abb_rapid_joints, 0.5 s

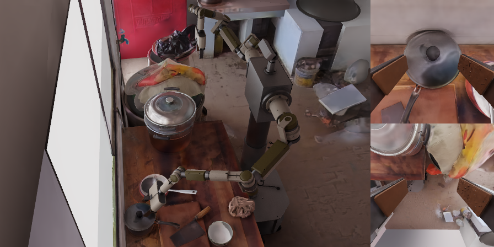R joints -145 -15 107 -69 119 37, 307 -477 560, 0 0 -100, 1 -100 0, 84. L joints 21 58 -57 -58 41 -39, 780 431 173, 58 -1 -82, 0 -100 1, 84. Camera 735 1571 1932, -11 -71 -70, -99 16 0
T_ROB_R: MoveAbsJ [-144.6,-15.5,106.8,-69.3,119.1,36.7], vmax, fine, tool0;
T_ROB_R: g_MoveTo 84.0;
T_ROB_L: MoveAbsJ [20.7,57.5,-57.0,-58.5,41.2,-39.4], vmax, fine, tool0;
T_ROB_L: g_MoveTo 84.0;

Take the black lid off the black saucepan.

T_ROB_L: MoveAbsJ [21.8,62.7,-47.7,-61.9,38.0,-34.1], vmax, fine, tool0;
T_ROB_L: g_MoveTo 60.6;
